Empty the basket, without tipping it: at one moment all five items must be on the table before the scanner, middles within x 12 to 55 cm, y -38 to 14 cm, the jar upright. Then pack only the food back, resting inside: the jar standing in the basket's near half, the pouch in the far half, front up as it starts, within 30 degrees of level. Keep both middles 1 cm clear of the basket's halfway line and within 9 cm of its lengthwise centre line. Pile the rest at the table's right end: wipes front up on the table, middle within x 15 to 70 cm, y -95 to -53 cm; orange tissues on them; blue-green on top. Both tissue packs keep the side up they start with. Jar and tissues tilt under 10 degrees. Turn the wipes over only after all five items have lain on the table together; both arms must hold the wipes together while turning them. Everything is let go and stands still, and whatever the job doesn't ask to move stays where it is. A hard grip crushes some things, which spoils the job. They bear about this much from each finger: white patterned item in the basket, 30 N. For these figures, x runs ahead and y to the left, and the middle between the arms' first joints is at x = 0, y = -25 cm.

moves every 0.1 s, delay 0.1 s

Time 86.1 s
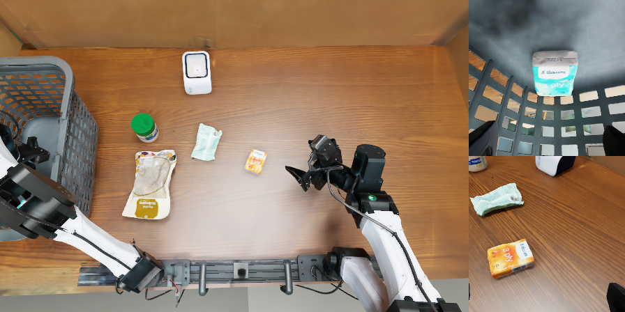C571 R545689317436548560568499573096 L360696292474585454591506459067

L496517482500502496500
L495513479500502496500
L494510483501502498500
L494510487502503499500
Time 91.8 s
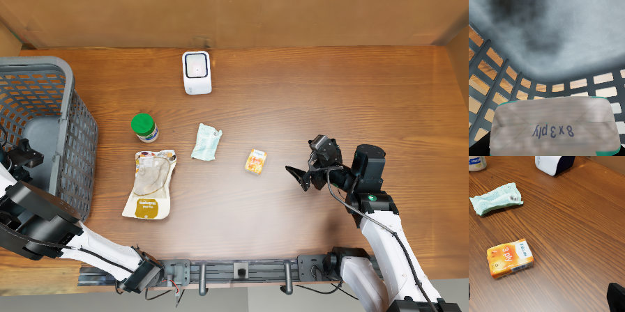C571 R545689317436548560568499573096 L365680289469591472591519462049

L536429526534492506500
L538430525535492505500
L538429524535493505500
L541431522535493504500
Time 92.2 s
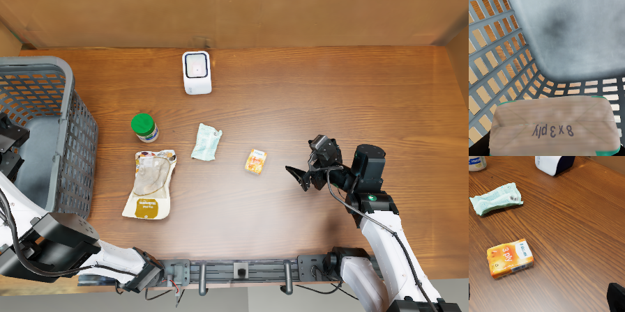C571 R545689317436548560568499573096 L375655295460592501589539478049

L544432521535493503500
L553443520533492500500
L560452519532492497500
L570474517527491492500
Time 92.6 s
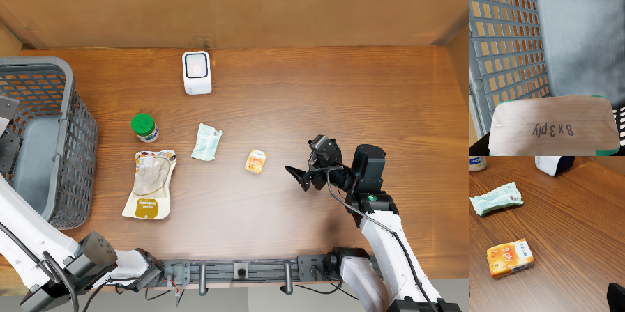C571 R545689317436548560568499573096 L391634301453583529587550497049

L576489515522489488500
L576515512514487483500
L570535509507484481500
L561552505500480479500
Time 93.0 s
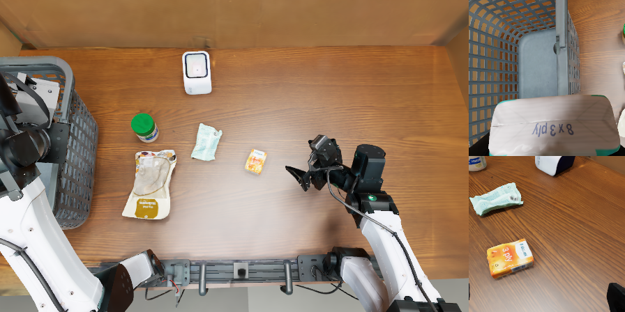C571 R545689317436548560568499573096 L422634306464582544593536508049

L555559502496478479500
L551563498492477480500
L551564495489477480500
L552564491486476480500
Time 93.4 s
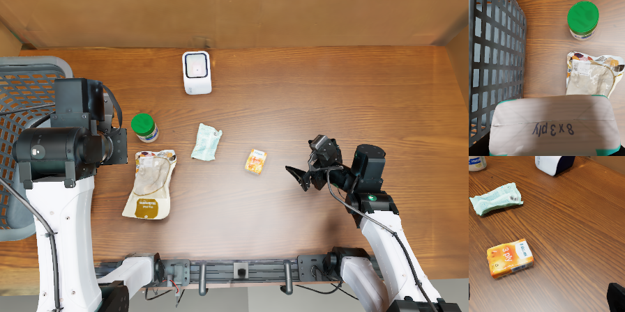C571 R545689317436548560568499573096 L441653305475592531596520520049

L555565488483476479500
L559568485478476478500
L562568482475477478500
L565565480473477479500
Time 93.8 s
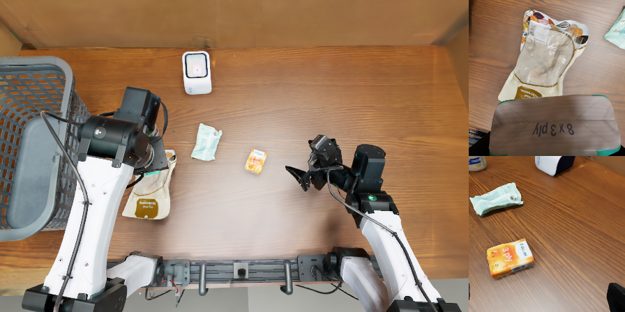C571 R545689317436548560568499573096 L459671301489599508593507535049

L567562477472477479500
L569561474471476480500
L569559471469476480500
L568559468468477481500
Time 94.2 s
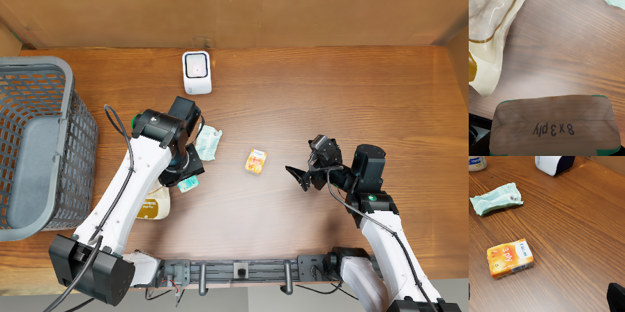C571 R545689317436548560568499573096 L480689297509598484586500551049

L566560466467478483500
L553562468471482486500
L540562471475485490500
L522553475480489494500
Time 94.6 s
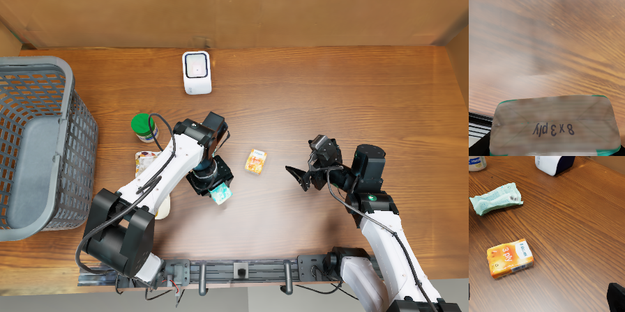C571 R545689317436548560568499573096 L496707293525591469578499562049

L511545478485492497500
L504535482489495499500
L501530483490497500500
L500521484491498500500
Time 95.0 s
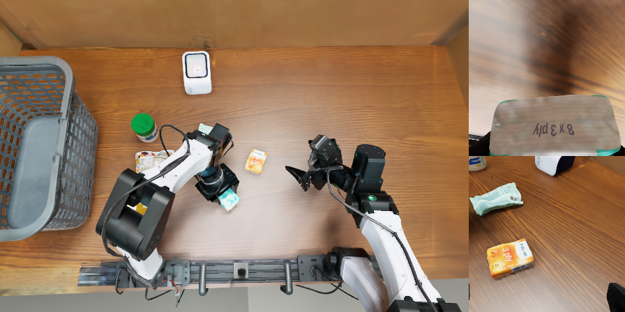C571 R545689317436548560568499573096 L499717292530589465575501566049

L499515484492498501500
L499511485493499500500
L499510485493499500500
L499510485493499501500
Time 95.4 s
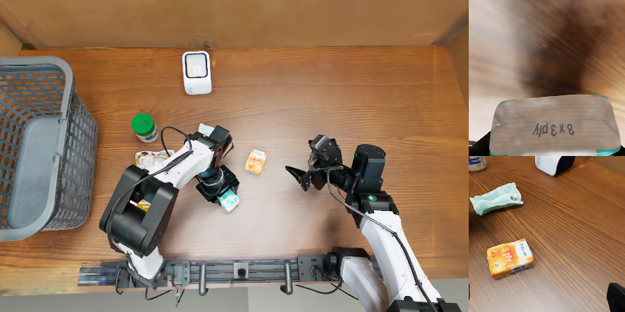C571 R545689317436548560568499573096 L499719291530588464575502566049

L499510485493499501500
L499508488494499500500
L500504493496499500500
L500501497
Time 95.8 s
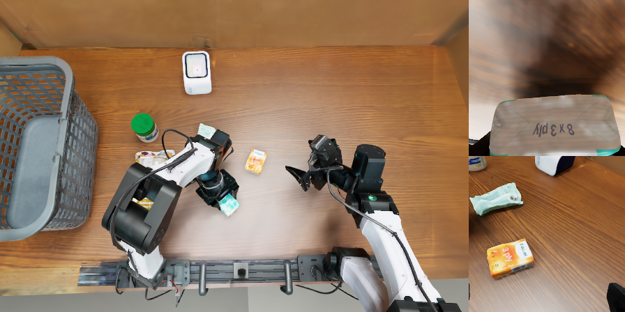C571 R545689317436548560568499573096 L499721288530586459574506567049

hold
hold
hold
L499501500500500500517
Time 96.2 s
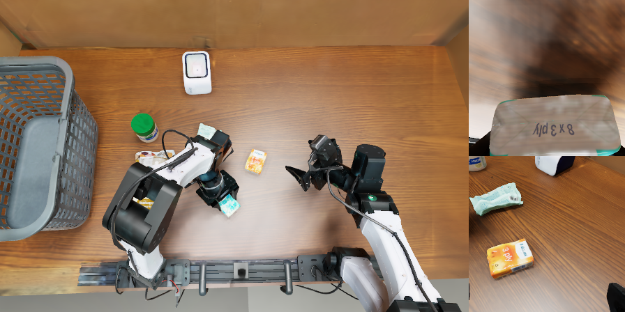C571 R545689317436548560568499573096 L499721288530586459574506567049

L499501500500500500517
L500501500500500500510
hold
hold
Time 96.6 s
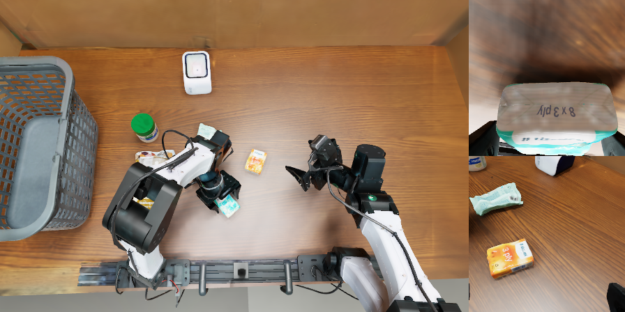C571 R545689317436548560568499573096 L499721287530586459574506567065

hold
L497485509
L494471518
L489455532505502499500
L485447544511504497500
L471454538518510497510
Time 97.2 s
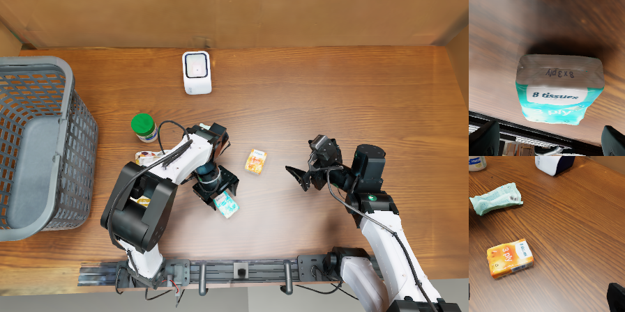C571 R545689317436548560568499573096 L495709293529585456573510567067

L461462531524515498510
L449466522529520500512
L441468518532524501508
L436473512532526503511
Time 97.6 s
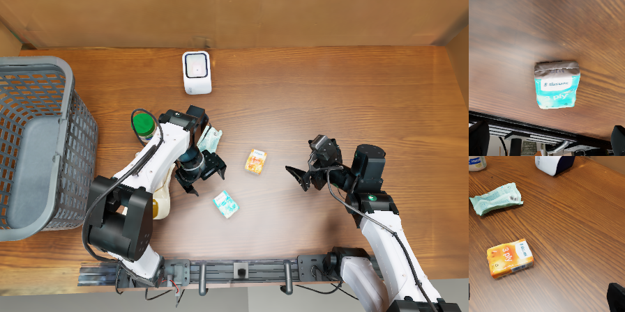C571 R545689317436548560568499573096 L480699299528593475582491557083

L434477508531528505507
L435481506531529507510
L437482506531529508507
L439484503530529509507
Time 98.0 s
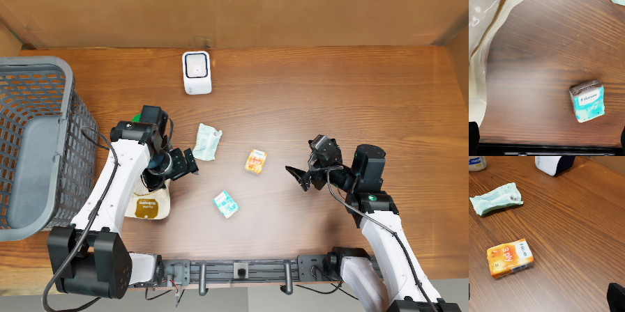C571 R545689317436548560568499573096 L460694301523597499592479534095

L441485502529529510505
L449490500525528509500
L456495498522526509500
L470511498516522507500
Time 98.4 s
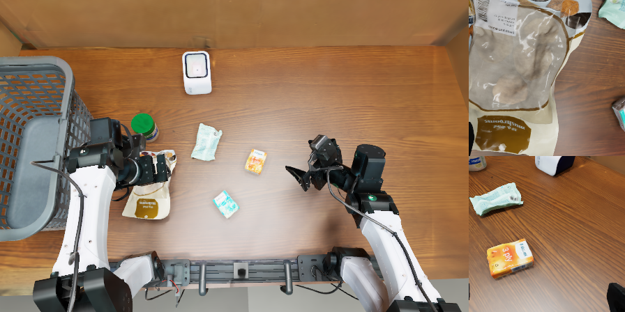C571 R545689317436548560568499573096 L444693302518597518597480513098

L481524498513518505500
L492518497508513503500
L497506496505509502500
L498495501505506502500
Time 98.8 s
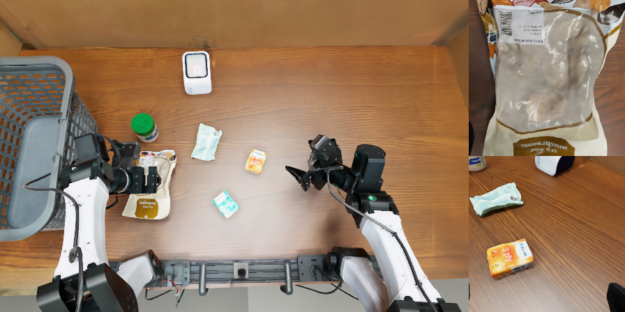C571 R545689317436548560568499573096 L440701301518596523598481499098

L497493502504503502500
L497493502504502502500
L497493502504502502500
L498494501503501501500
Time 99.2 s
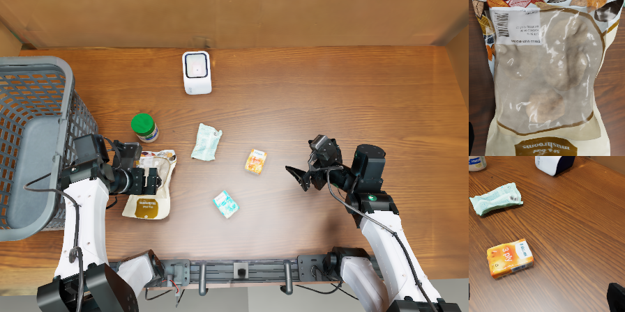C571 R545689317436548560568499573096 L440700301518595525598483496098

L498496501
L499498501
L500498501
hold
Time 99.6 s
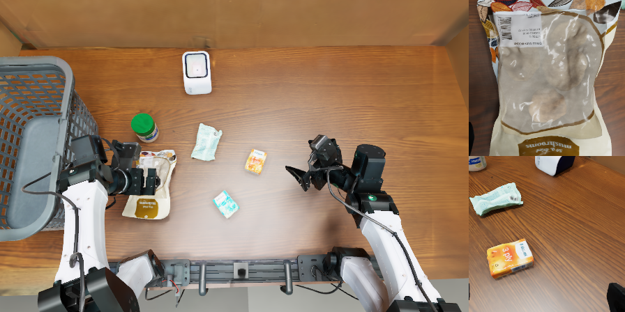C571 R545689317436548560568499573096 L440700301518595526598483496098

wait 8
L500507504501502500500
L500514506501503501500
L500522504499503500500
L503532496496504499500
L504537492494503498500
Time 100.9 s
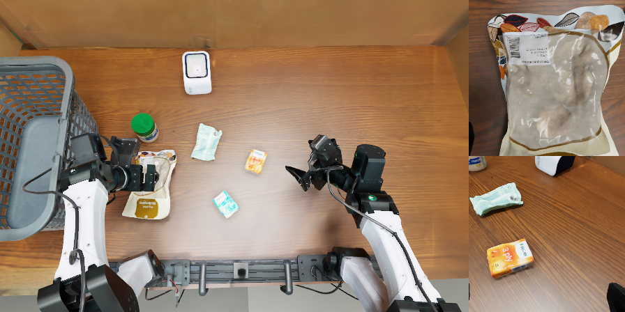C571 R545689317436548560568499573096 L438703305516594530599485494098

L505536491495503498500
L505534491495502499500
L505534490495502499500
L504533490495501499500
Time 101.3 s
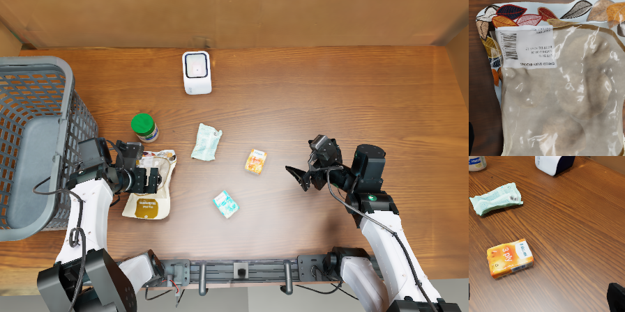C571 R545689317436548560568499573096 L438711305517594531599485493098

L504532489494501498500
L504530488494501498500
L505529489495502499500
L505523489495502499500
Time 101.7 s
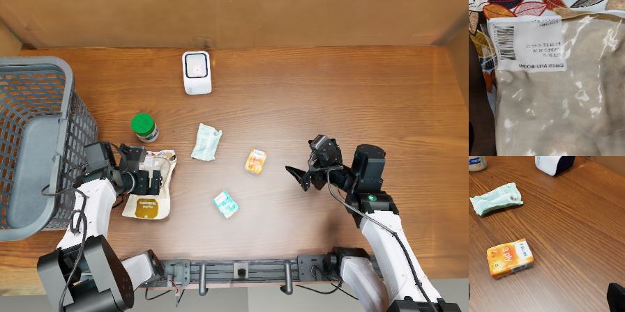C571 R545689317436548560568499573096 L439716305517594530599484493098

L505518488495502499500
L504515488495501499500
L504514489495501499500
L504513489495501499500
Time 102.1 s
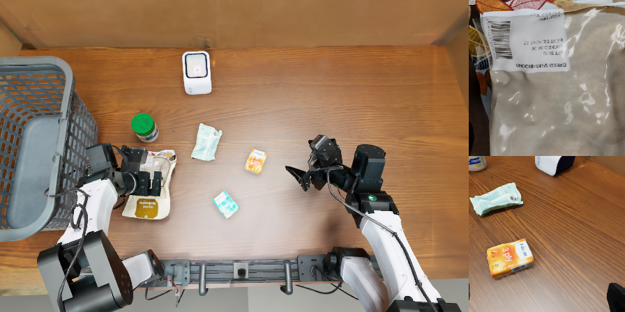C571 R545689317436548560568499573096 L439717305517594530598484493098

L504513489495501499500
L503511491496501500500
L501507494
L499503498
